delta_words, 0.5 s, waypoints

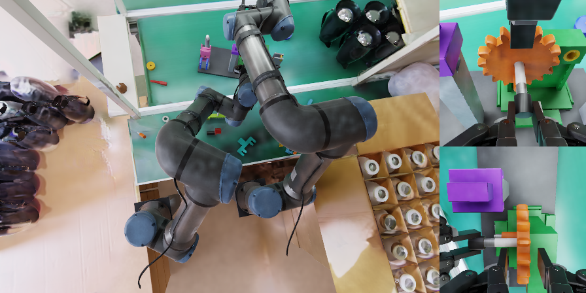R 216 828 595, -1 100 -1, 13 1 99, 33. L 209 883 525, 14 63 77, 99 -3 -17, 19. Camera 994, 8 99 15, 100 -8 0

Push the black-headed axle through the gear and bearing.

R up 35 away 1 tipaway 0 open 1 L close 19
